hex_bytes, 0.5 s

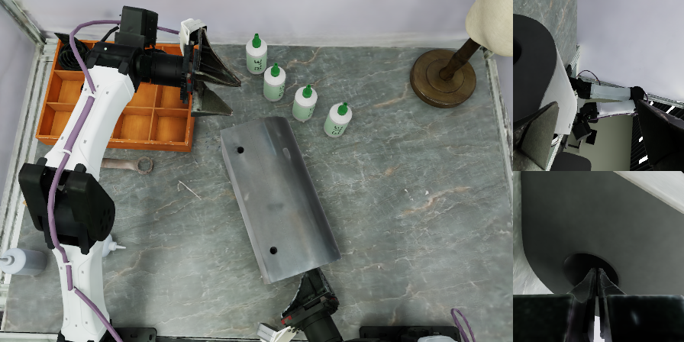R 103 785 36, -38 35 86, -44 -88 17, 0. L -53 646 346, 98 22 -4, 22 -97 14, 84. Camera 866, 0 96 29, 100 0 0

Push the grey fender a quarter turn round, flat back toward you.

74E81880981E77C7D5FFF800800800800800800004
